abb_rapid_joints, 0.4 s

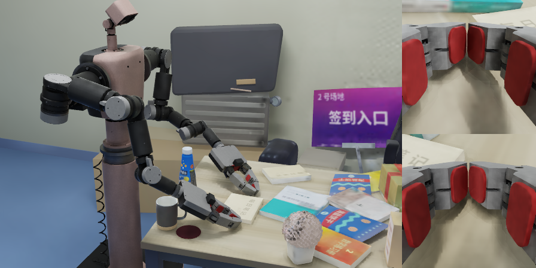R joints -13 88 77 60 -43 -51 31, 600 -184 17, 72 43 -55, 45 -89 -10, 12. L joints -87 -106 126 -79 25 24 -20, 602 66 19, 74 -48 -47, -49 -87 11, 12. Camera 993 -1679 931, -32 88 -34, 94 34 0
T_ROB_R: MoveAbsJ [-13.4,88.1,76.9,59.6,-43.0,-50.8,30.7], vmax, fine, tool0;
T_ROB_R: g_MoveTo 11.9;
T_ROB_L: MoveAbsJ [-86.7,-105.7,126.0,-78.5,24.8,23.9,-20.5], vmax, fine, tool0;
T_ROB_L: g_MoveTo 11.7;

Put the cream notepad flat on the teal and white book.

T_ROB_R: MoveAbsJ [-12.4,88.2,77.0,60.3,-43.2,-50.8,31.0], vmax, fine, tool0;
T_ROB_L: g_MoveTo 11.6;
